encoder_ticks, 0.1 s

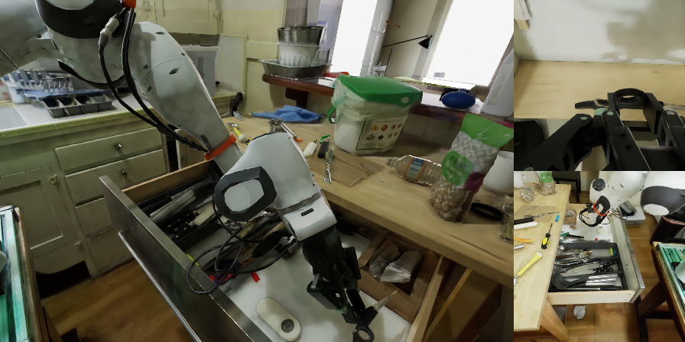R joints 4 64 -49 -103 29 173 40, 518 -546 -80, 5 -67 -74, 100 9 -1, 30. Camera 186 -619 335, 62 63 -47, 74 -67 6
2099,2772,1493,872,2383,4020,2499,30

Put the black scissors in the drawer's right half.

2055,2824,1527,902,2394,4035,2531,0
